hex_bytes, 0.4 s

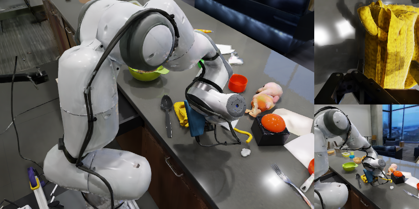R 183 754 713, -15 78 61, -17 -63 76, 74. Camera 786, 0 69 72, 100 0 0

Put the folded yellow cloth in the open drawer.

7FE7D78367F67FD7FFA79
